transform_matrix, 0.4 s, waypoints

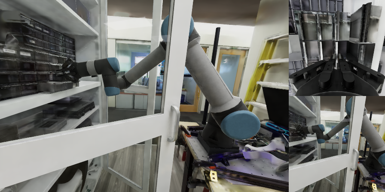R 845 1 91, 98 8 -21, -21 -1 -98, 7. Camera 381 585 121, 4 -98 -20, -100 -5 6
matrix: 0.076 -0.205 0.976 0.845 -0.997 -0.014 0.075 0.001 -0.002 -0.979 -0.206 0.091; gripper: 0.007

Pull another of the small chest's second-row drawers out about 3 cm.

matrix: 0.076 -0.205 0.976 0.826 -0.997 -0.015 0.075 -0.002 -0.001 -0.979 -0.205 0.092; gripper: 0.000
